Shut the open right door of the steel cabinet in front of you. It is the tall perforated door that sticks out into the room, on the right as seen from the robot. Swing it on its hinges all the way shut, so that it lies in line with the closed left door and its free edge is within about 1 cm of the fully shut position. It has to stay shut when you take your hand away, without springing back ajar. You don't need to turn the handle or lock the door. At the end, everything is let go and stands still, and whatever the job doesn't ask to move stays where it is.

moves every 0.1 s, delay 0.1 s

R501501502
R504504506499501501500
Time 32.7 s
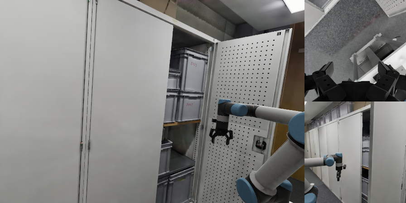C505 R625588496502600497600498492085

R508509514499502503500
R514514521498504505500
R519519528498504507500
R526523532498505508500
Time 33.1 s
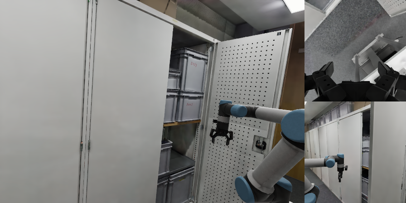C505 R629591503497600496599503488085

R533527536499506510500
R541530539500508511500
R549532540501509512500
R557533539503509513500
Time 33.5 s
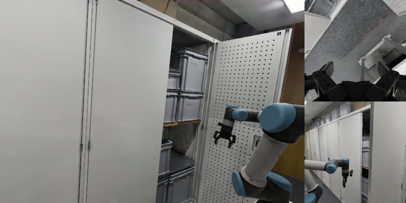C505 R643600518484599497597516479085

R565533536505509513500
R572533532507510513500
R579533527509511512500
R583533519512512511500
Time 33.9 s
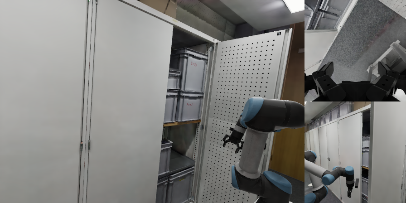C505 R668611531469595508590533470085

R587531512514512509500
R587529503515512507500
R588527496516513506500
R585525488516513504500
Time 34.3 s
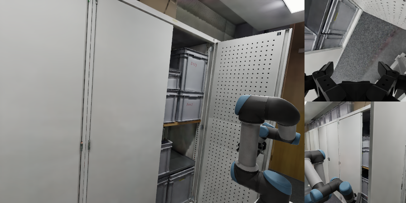C505 R700621534463588531581547464085

R582523481516513501500
R576520475516512499500
R569518471515512497500
R561515470514512497500
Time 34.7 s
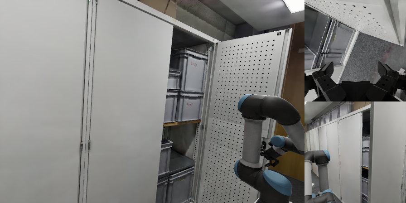C505 R729627527470579553575554463085

R552513470511511496500
R543511472510509496500
R534509475507507496500
R524507481506506497500
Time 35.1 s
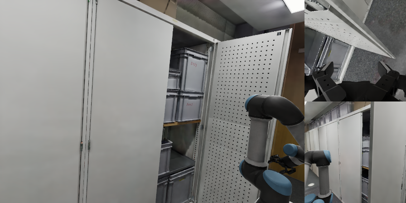C505 R746631518481573566574555461085

R513505488503504499500
R504503495
R499502498
R498502499
